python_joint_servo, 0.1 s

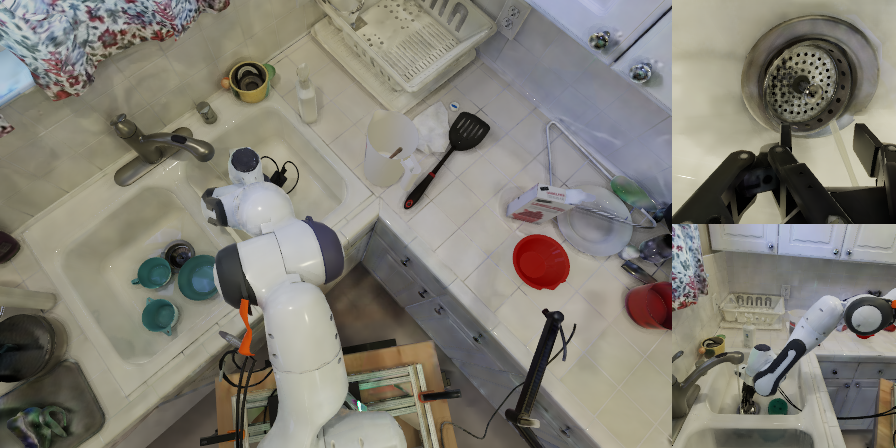R joints 3 62 11 -90 0 164 -41, 687 190 -152, 16 21 -96, -78 62 1, 50. Camera 198 -41 1003, 28 -5 -96, -15 -99 0
arm.servo_j([0.056, 1.088, 0.197, -1.567, 0.008, 2.863, -0.710])
arm.gripper.move(0.050)

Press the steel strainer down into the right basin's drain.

arm.servo_j([0.065, 1.114, 0.192, -1.539, 0.007, 2.874, -0.696])
